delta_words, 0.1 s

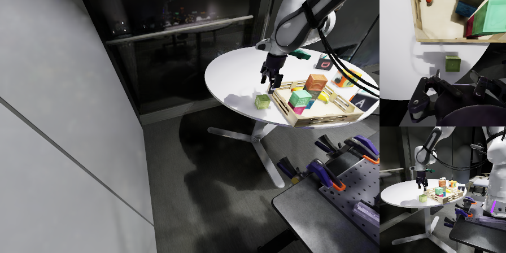R 338 436 643, 0 100 0, 5 0 -100, 88. Camera 543, -6 72 69, 100 8 0

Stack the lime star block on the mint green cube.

R right 1 down 13 near 1 tipaway 0 open 1
